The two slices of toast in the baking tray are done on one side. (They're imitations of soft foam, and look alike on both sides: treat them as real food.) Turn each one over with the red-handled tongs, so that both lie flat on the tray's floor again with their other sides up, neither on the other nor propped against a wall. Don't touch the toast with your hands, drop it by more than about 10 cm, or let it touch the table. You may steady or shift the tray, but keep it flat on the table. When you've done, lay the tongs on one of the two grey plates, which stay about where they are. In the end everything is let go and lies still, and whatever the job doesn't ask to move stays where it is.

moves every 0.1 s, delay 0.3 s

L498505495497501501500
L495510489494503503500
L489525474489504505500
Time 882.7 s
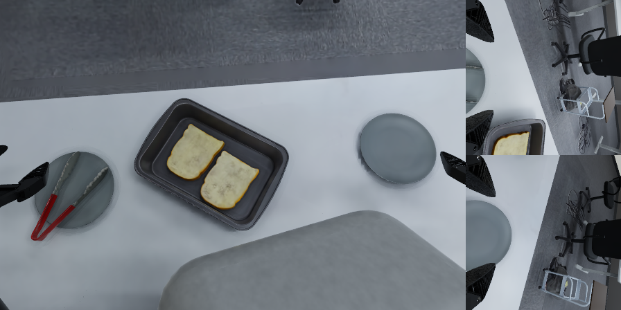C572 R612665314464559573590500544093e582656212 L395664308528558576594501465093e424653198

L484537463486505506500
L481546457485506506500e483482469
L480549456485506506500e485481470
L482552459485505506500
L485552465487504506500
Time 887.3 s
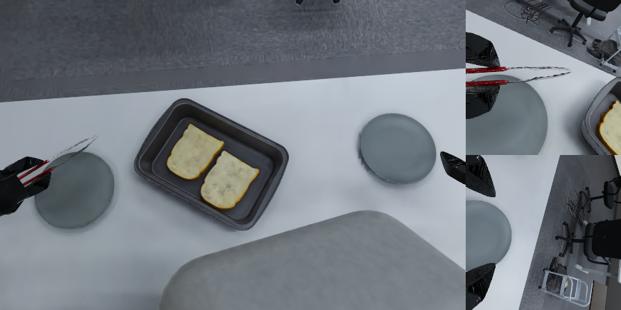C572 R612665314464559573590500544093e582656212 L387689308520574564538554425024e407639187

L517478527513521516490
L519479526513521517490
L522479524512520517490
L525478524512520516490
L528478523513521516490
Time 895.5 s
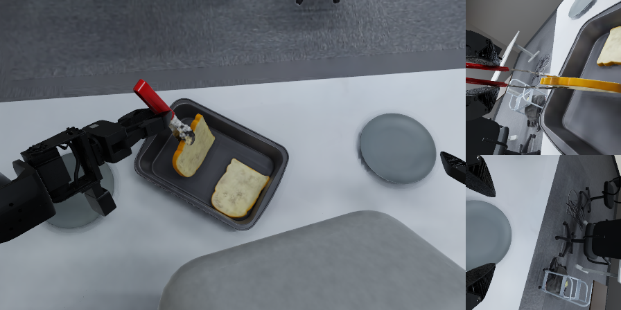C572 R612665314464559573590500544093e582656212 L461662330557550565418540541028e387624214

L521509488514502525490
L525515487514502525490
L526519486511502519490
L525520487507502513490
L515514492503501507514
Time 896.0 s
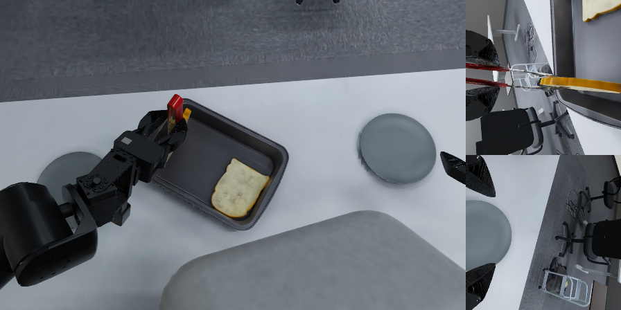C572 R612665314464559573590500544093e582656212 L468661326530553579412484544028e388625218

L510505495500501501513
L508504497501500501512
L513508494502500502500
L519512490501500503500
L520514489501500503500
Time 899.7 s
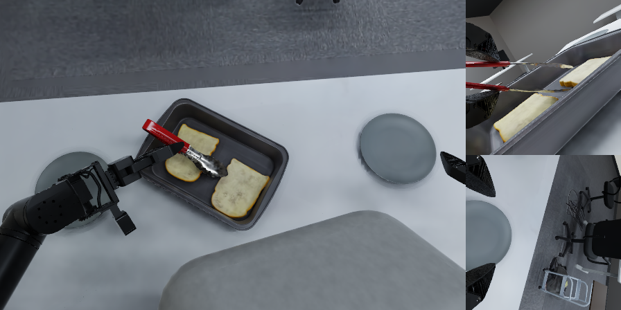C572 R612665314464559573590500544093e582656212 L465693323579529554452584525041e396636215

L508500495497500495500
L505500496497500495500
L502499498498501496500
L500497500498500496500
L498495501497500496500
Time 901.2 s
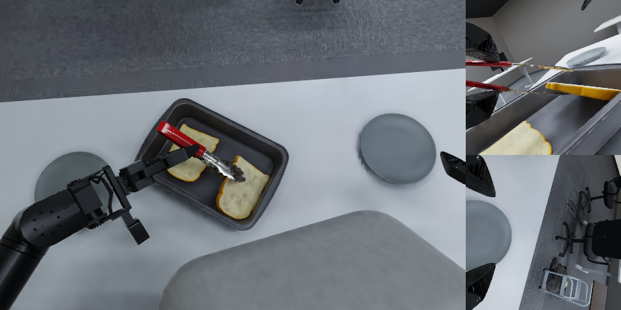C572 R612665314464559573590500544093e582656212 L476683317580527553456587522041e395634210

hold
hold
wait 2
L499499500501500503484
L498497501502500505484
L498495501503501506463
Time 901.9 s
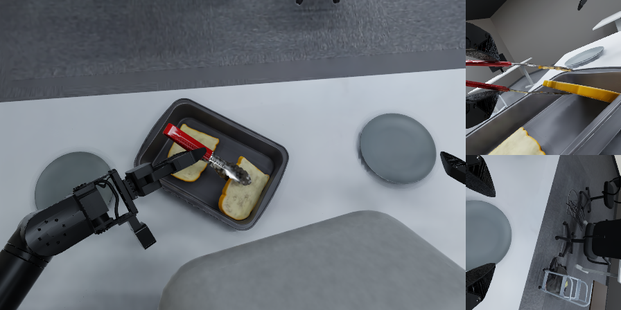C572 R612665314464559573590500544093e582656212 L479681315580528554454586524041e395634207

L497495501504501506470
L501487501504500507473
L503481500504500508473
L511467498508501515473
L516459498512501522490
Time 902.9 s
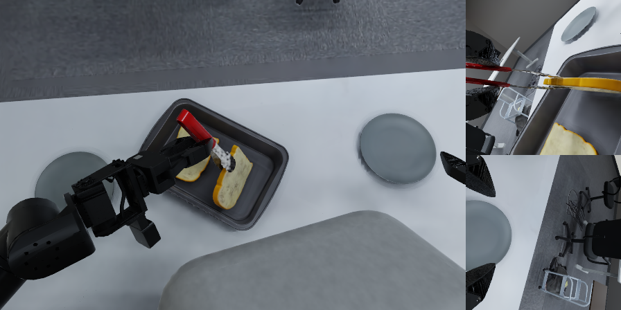C572 R612665314464559573590500544093e582656212 L484665315561549562422550537027e390629211

L533495497514504525490
L534505495514504525490
L537511492513504525490
L533518489509504520490
L528520491507503514490
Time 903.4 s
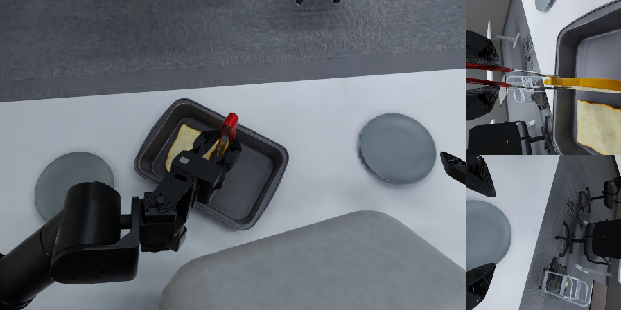C572 R612665314464559573590500544093e582656212 L495660315534557575411496545027e403639230

L515515493503502508514
L509507494500502502514
L509506499499500502512
L515511499497500505500
L522513498495501506500
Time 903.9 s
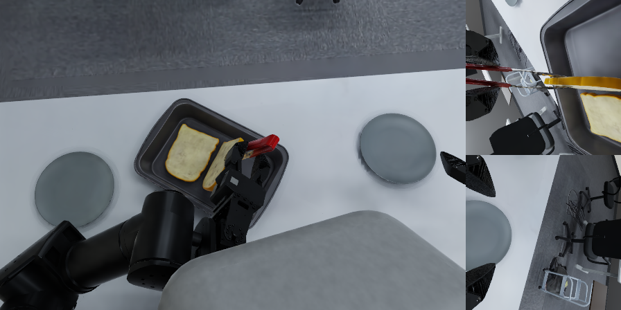C572 R612665314464559573590500544093e582656212 L507667311522555581417467545032e421648240

L524513499494501506500
L525513497494500505500e531500517
L525511497495500504500e526497518
L515499500495500497492
L505487502493498490492
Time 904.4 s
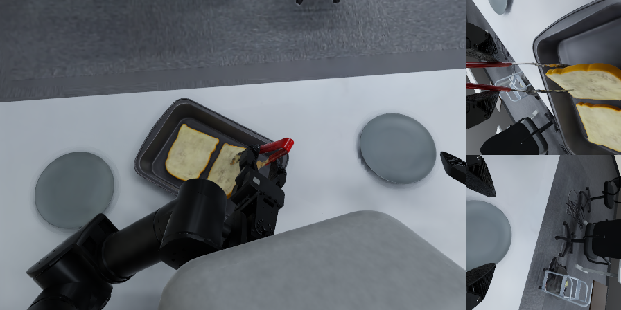C572 R612665314464559573590500544093e582656212 L516672310517563576420464548041e433650243

L493474509496497488461
L487468513499497488464e475490507
L470470528499491483475e460489499
L454473543499486480478
L435483543496479478478
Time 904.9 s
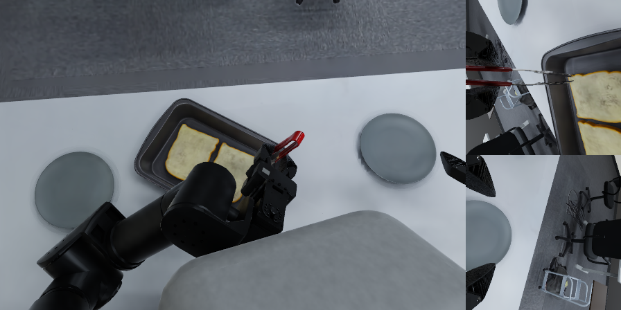C572 R612665314464559573590500544093e582656212 L520668310524567570416478550024e435649247

L428490536493475477478
L425499527491474477490
L425503522491474478490
L427509515490474479490
L429512511489474478490
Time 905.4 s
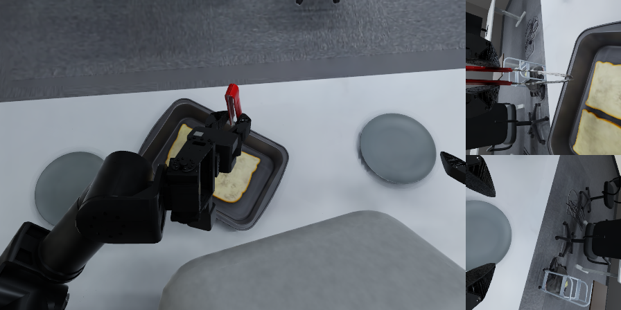C572 R612665314464559573590500544093e582656212 L495658327528562574404518521023e415646236

L431517506489474478490
L431519502489473479490e496500463
L437522496488474479490e501501466
L440523493488474479490
L444525489488474478490
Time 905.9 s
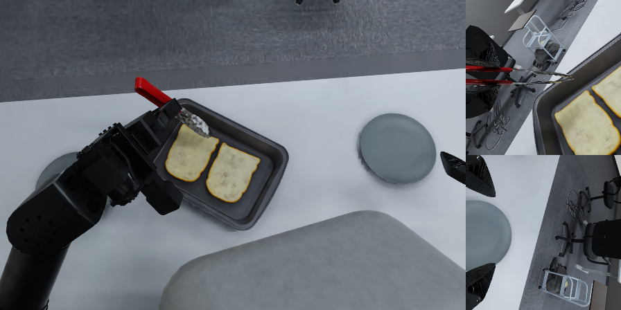C572 R612665314464559573590500544093e582656212 L460662333519565574422555472023e409646216

L448526486488474478490
L452527482488474479490
L456526480488474479490
L462526478487474479490
L466525477488474479490
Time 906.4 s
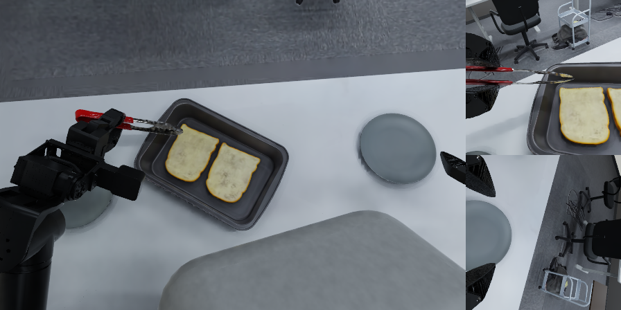C572 R612665314464559573590500544093e582656212 L433674327514573567470568433023e415649202

L472523475488474478490
L474523473488474478490e511503493
L479520475488474478490e505500495
L481519473487475479490
L486516474488476479490
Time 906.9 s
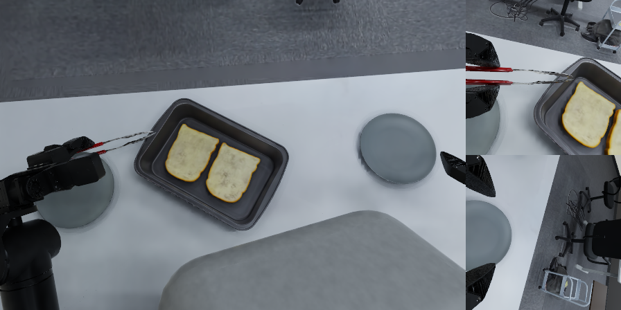C572 R612665314464559573590500544093e582656212 L416686314516581557531550419023e426653197

L488513476488475479490e500501502
L480511479490478481490e487496501
L471511480491482485490
L455516479494490493490
L447517482499497498490e474487490
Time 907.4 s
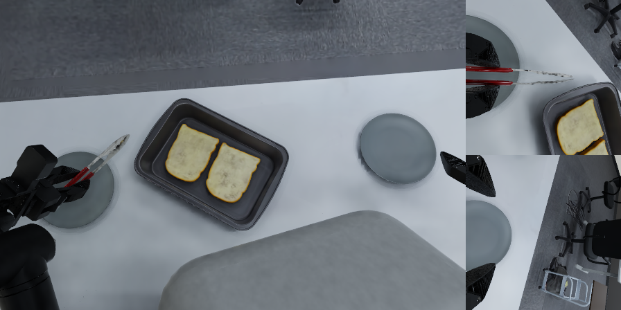C572 R612665314464559573590500544093e582656212 L408695300526584547578511438023e429654196

L458516483e477487486
L474515482
L492508491
L496503497
hold
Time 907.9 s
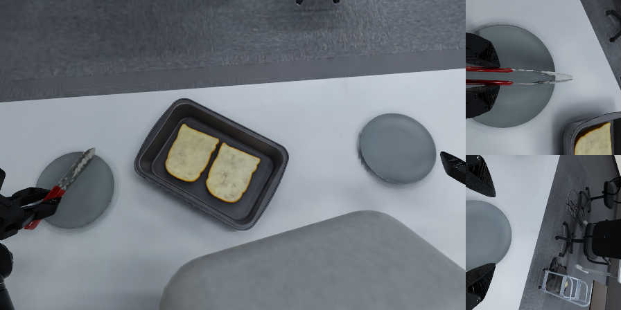C572 R612665314464559573590500544093e582656212 L389702291528584546585500448023e420650194

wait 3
L499507500500502500490
L499514499500503500490
L499518498
L500518499
L501515499
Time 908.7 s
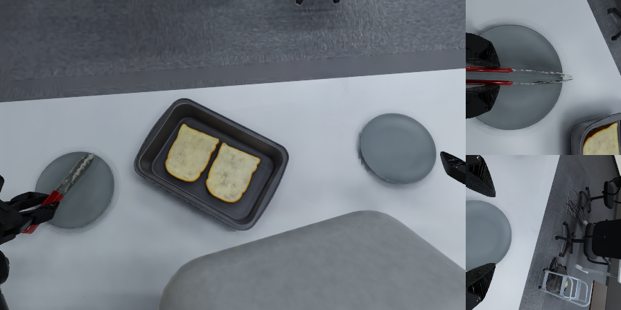C572 R612665314464559573590500544093e582656212 L388705289529584545585500447023e420649193

L502511500e497498498
L501505500e496497498
L500503498
L500502498
L501502498
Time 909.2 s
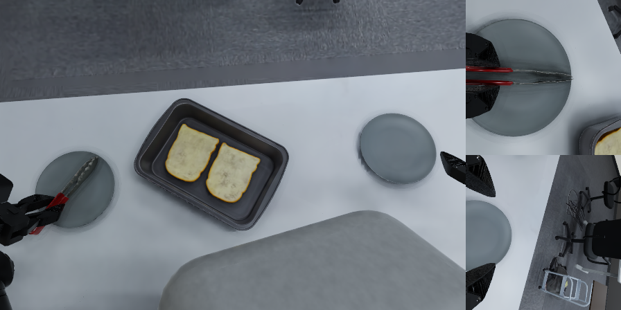C572 R612665314464559573590500544093e582656212 L387712289529584545584500446023e420649193

L501502498
L501502498
L501502498
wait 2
L500501500500501500540
L500500500500501500540
L499499500500500500540
L499499501500500500533
L499499501500500501521
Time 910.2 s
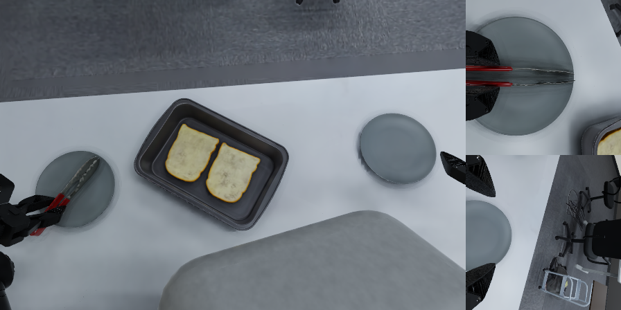C572 R612665314464559573590500544093e582656212 L388713289530584545584499446037e419649192

L500499501500500501512
hold
hold
hold
hold
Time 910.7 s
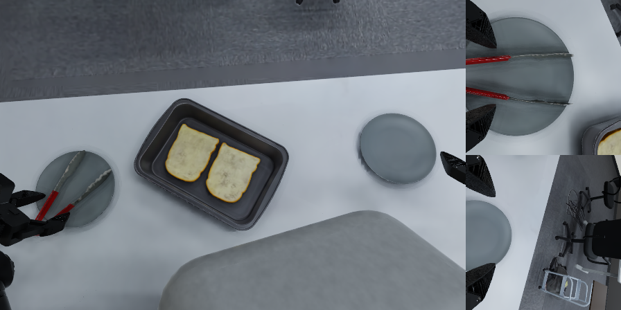C572 R612665314464559573590500544093e582656212 L387712289529585544584500445079e419649192

L499493499
L498485497
L494470494
L491459491
L489454490
L489454488
L491465491501500500505e483484487
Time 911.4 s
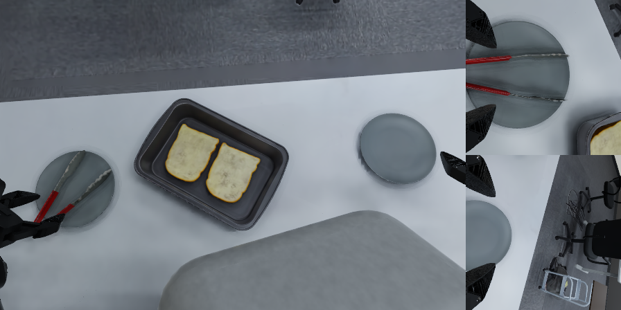C572 R612665314464559573590500544093e582656212 L387704287530585544584499446079e418648190

L493476494501500500505e483484487
L495490495
L498496498
hold
hold
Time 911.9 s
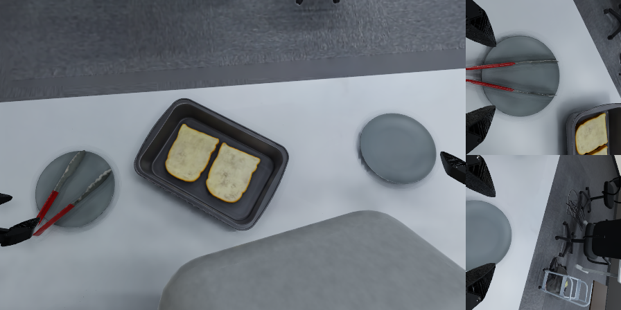C572 R612665314464559573590500544093e582656212 L383688282530584545584499446083e412642186

hold
hold
hold
hold
hold
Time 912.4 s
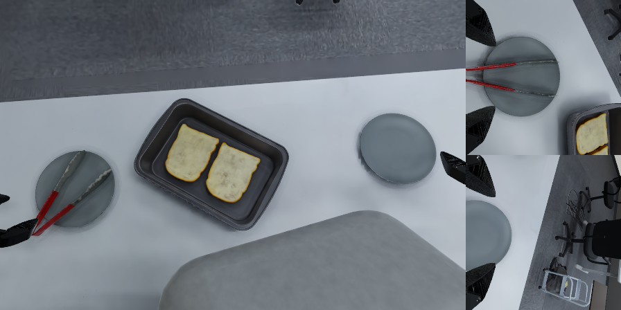C572 R612665314464559573590500544093e582656212 L383687282530584545584499446084e411642185

hold
hold
hold
hold
hold
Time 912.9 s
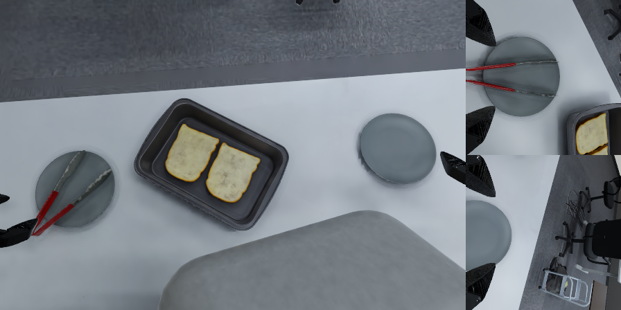C572 R612665314464559573590500544093e582656212 L383687282530584545584499446084e411642185

hold
hold
hold
hold
hold
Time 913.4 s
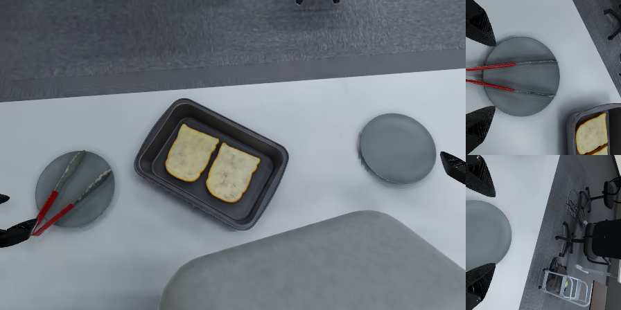C572 R612665314464559573590500544093e582656212 L383687282530584545584499446084e411642185

done
